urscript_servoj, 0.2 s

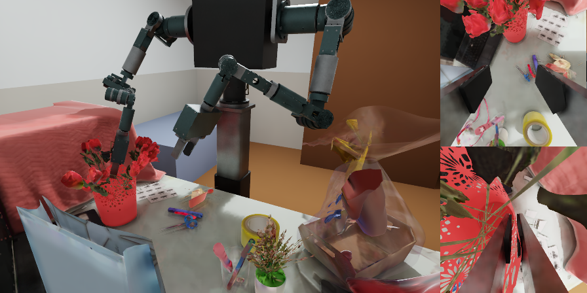R joints -62 73 44 -88 12 91 82, 529 -246 142, 29 -17 -94, -64 -76 -6, 5. L joints -107 -92 139 -106 -18 90 32, 508 67 284, 21 -44 -87, -98 -8 -19, 54. Torso joints 308. Base. Head 0 58. Camera 1078 536 569, -81 -48 -34, -51 86 0
servoj([-1.0835, 1.2815, 0.7718, -1.5287, 0.2145, 1.5800, 1.4375]) # right
rq_move(239) # right
servoj([-1.8733, -1.6076, 2.4243, -1.8489, -0.3220, 1.5631, 0.5660]) # left
rq_move(82) # left
set_torso([0.308])
set_base([0.000, 0.000, 0.0000])
set_head([0.0000, 1.0128])

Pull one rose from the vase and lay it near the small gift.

rq_move(255) # right
servoj([-1.9719, -1.6822, 2.4805, -1.7524, -0.3143, 1.6119, 0.5598]) # left
rq_move(75) # left
set_head([0.0000, 1.0110])
